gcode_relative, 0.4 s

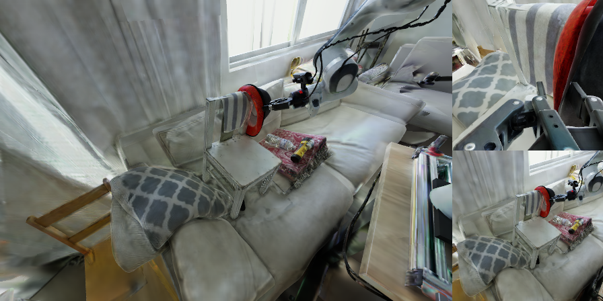R 626 -46 454, 73 65 -22, 58 -75 -31, 32. Camera 323 516 790, 52 -51 -68, -74 -67 -6

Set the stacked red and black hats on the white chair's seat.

G91 G1 X0.0 Y0.0 Z0.0 A0.0 B0.0 C0.0 S31.7
